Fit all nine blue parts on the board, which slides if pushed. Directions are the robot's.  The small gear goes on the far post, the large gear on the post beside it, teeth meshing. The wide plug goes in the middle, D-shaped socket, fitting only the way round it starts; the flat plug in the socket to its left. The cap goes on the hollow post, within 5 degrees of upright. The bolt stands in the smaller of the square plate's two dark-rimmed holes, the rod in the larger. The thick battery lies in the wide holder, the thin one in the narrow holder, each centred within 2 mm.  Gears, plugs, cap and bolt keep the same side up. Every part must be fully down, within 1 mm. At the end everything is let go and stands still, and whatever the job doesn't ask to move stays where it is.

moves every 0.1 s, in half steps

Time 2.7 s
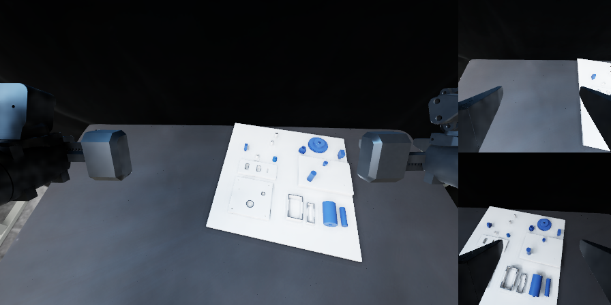C554 R561564300499564577600500501086 L441561301503561580600499496086

R499526504491502502500
R495594511468508507500
R491674510440516512500
R492724490419522514500
R493724461416526509500
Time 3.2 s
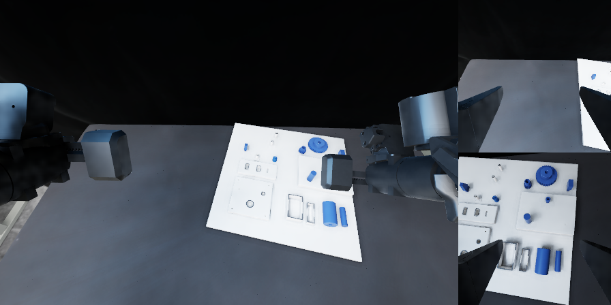C554 R559599298500591542599505488086 L441561301503561580600499496086

R495684443427524503500
R496616454453516499500
R499546479482506500500
R500508498
hold
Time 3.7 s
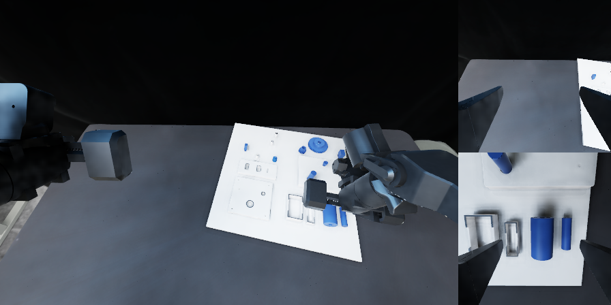C554 R559619291503599515598500478086 L441561301503561580600499496086

hold
hold
R500506500500500500460
R502512499500500498460
R502518499500500498473
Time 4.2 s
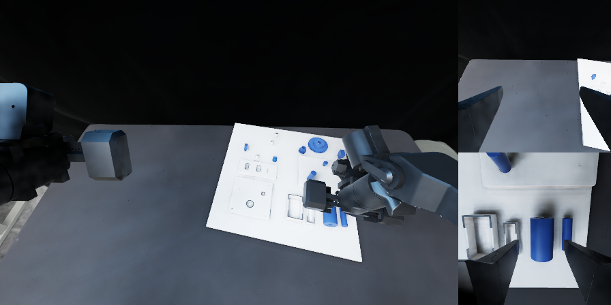C554 R559621291504599516598500478042 L441561301503560580600499496086

R502522500500498500495
R502520500500498500509
R502516500
R500514500
R500514502
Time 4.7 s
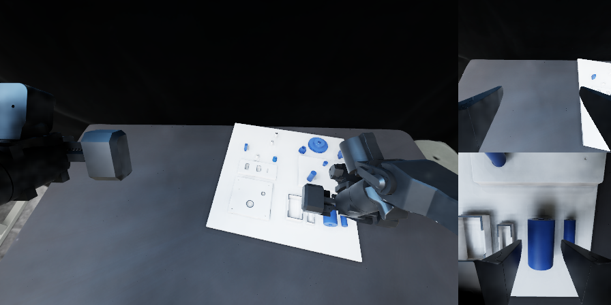C554 R560625291504599516598499479043 L441561302503560580600499496086

R500514500
R500516500
R500512500
R500510500
R500506500
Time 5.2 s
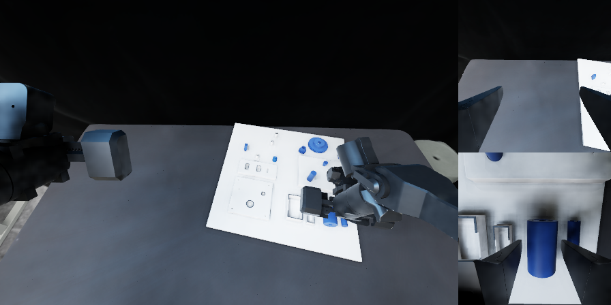C554 R560628291504599516598499479043 L441561302503560580600499496086

R500504500
R500502502500502500481
R500502500500502500481
R500502500500500500492
R498500500500500500495
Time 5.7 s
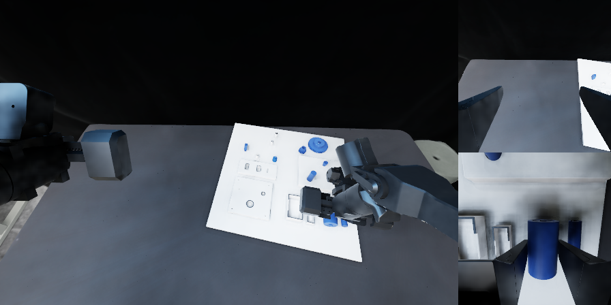C554 R560629291504599516598500479030 L441561302503560580600499496086

R500500500500500500495
R500500500500500500495
R500490500500500500505
R500480500
R500478502
R500484502
R491482502
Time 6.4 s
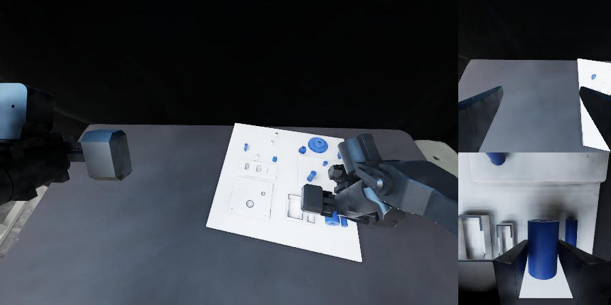C554 R559625291504599515598499479030 L441561302503560580600499496086

R483474504
R471468508
R467466509
R478478507
R493492503
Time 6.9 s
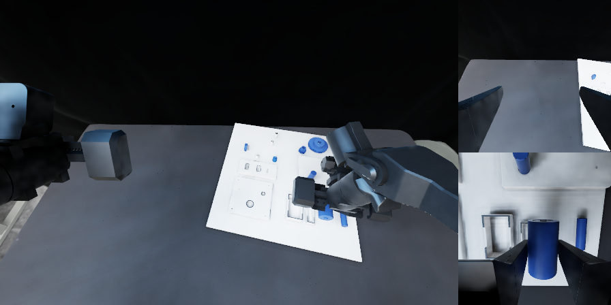C554 R553619292504599516598499479030 L441561302503560580600499496086

hold
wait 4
R469504509
R406512525500500502500
R387516527
R436510512
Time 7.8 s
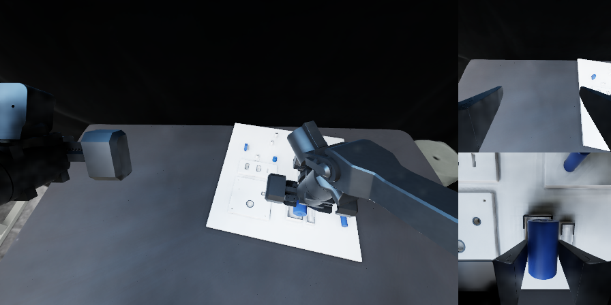C554 R538622295504599515598500479030 L441561302503560580600499496086

R487504503
hold
hold
hold
R500504500
R500508500
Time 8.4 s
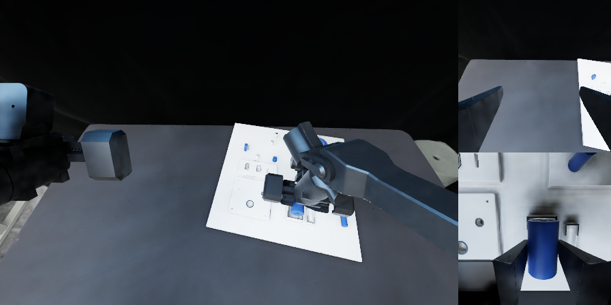C554 R538622296504599515598499478030 L441561302503560580600499496086

R500508500
R500508500
R500508498
R502508499
R500508500
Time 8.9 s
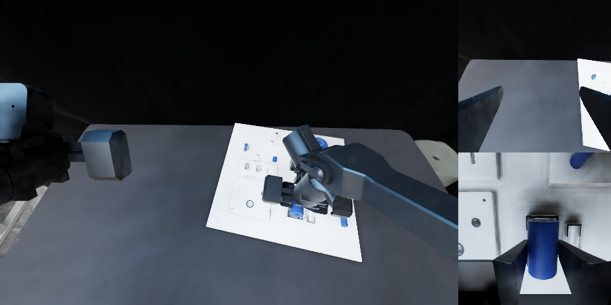C554 R538624296504599515598499478030 L441561302503560580600499496086

R502508500
R500506500
R500506502
R500508500
R500508500
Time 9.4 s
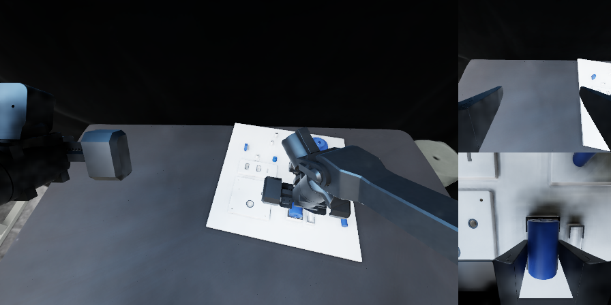C554 R538626296504599515598499478030 L441561302503560580600499496086

R500508500
R500508500
R500508498
R500506500
R500508500
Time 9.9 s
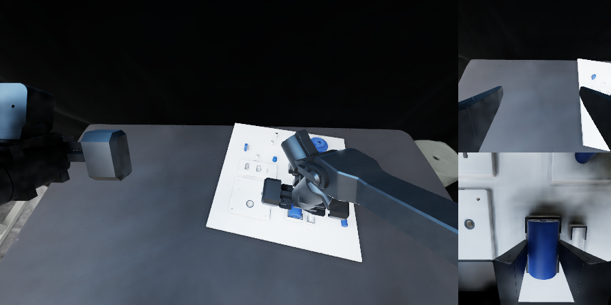C554 R538627296504599515598499478030 L441561302503560580600499496086

R500500500
R500500500
hold
hold
hold
R500500500500500500514
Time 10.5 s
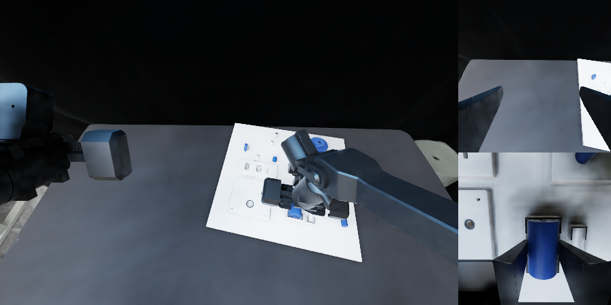C554 R538627296504599515598499478031 L441561302503560580600499496086

R500500500500500500513
R500496498500500500510
R498490500
R500480500
R500474500
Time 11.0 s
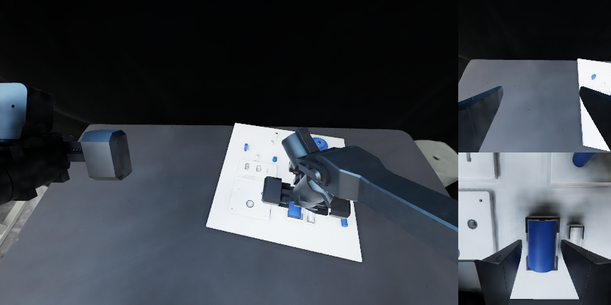C554 R538625296504599515598499478043 L441561302503560580600499496086

R500474498
R500476500
R513474497500500500485
R526470496500500500485
R519480496
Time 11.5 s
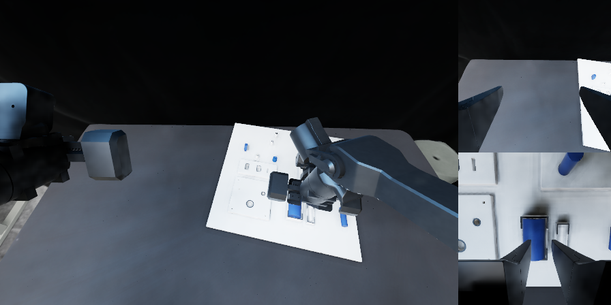C554 R541619295504599515598499478026 L441561302503560580600499496086

R507492497500500500505
hold
hold
hold
hold
R518504500
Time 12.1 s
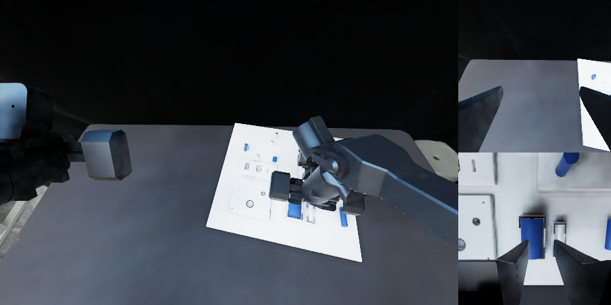C554 R541618295504599516598499479027 L441561302503560580600499496086

R561518496
R610532487
R634540474
R621536465
R579524471
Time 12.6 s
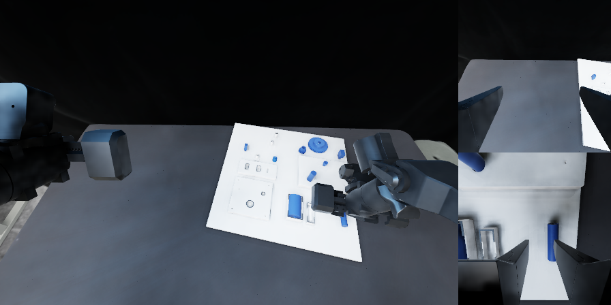C554 R567626290504599515598500478027 L441561302503560580600499496086

R532510485
R505502497
hold
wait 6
R500506500500496500500
R500512500500494498500
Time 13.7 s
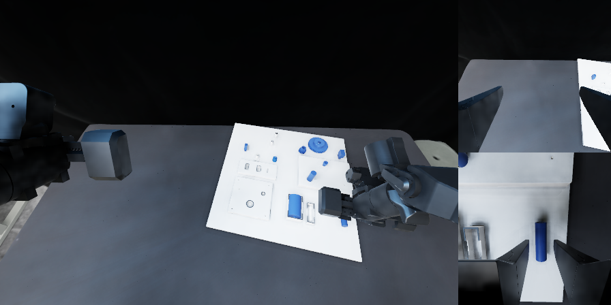C554 R569627289503599516598500480027 L441561302503560580600499496086

R500512500
R498512500
R500512500
R500512498
R500510500
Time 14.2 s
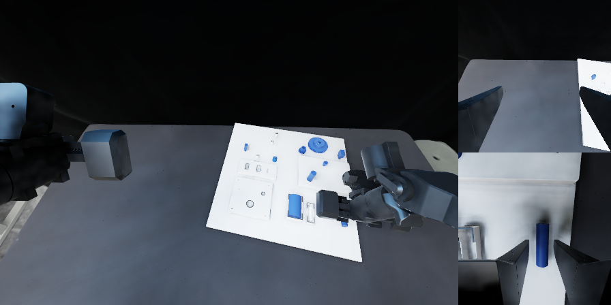C554 R569630289503599516598500481027 L441561302503560580600499496086

R500510500
R500508498
R500506498
R500502500498500500481
R500502500498500500481
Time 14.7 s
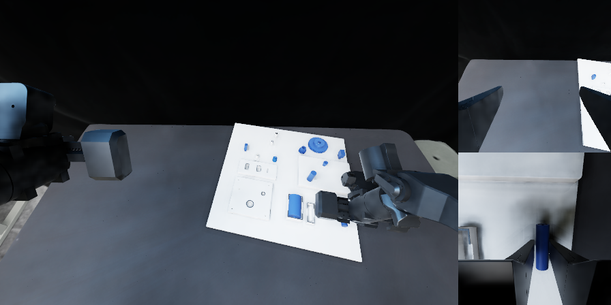C554 R569631289503599516598500481013 L441561302503560580600499496086

R500500500500500500492
hold
hold
hold
R500494498
R500488498
